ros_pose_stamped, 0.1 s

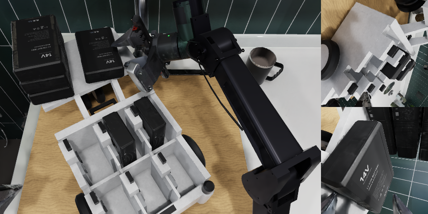R 436 28 275, 21 87 -44, 17 41 90, 59. L 134 203 269, 57 -41 -71, 75 -10 66, 0. Camera 7 -26 753, 51 -5 -86, -3 -100 4
right_pose: {position: {x: 0.4362, y: 0.0281, z: 0.2746}, orientation: {x: 0.130, y: 0.838, z: 0.529, w: 0.044}}
right_gripper: {position: 0.0590}
left_pose: {position: {x: 0.1338, y: 0.2033, z: 0.2686}, orientation: {x: 0.735, y: 0.562, z: 0.110, w: 0.364}}
left_gripper: {position: 0.0000}

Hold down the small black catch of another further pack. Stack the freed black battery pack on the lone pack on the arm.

right_pose: {position: {x: 0.4250, y: 0.0033, z: 0.2759}, orientation: {x: 0.169, y: 0.851, z: 0.496, w: 0.007}}
right_gripper: {position: 0.0579}
left_pose: {position: {x: 0.1339, y: 0.2032, z: 0.2684}, orientation: {x: 0.734, y: 0.562, z: 0.110, w: 0.364}}
